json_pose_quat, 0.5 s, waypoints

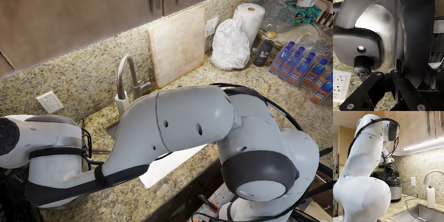R 572 447 297, 46 12 -88, -28 96 -1, 28. Camera 102 296 889, 44 -40 -80, -67 -74 0
{"arm": {"position": [0.572, 0.447, 0.297], "rotation": [0.243, -0.137, 0.960, 0.028], "gripper": 0.028}}

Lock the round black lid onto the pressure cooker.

{"arm": {"position": [0.575, 0.444, 0.283], "rotation": [0.256, -0.135, 0.956, 0.038], "gripper": 0.001}}
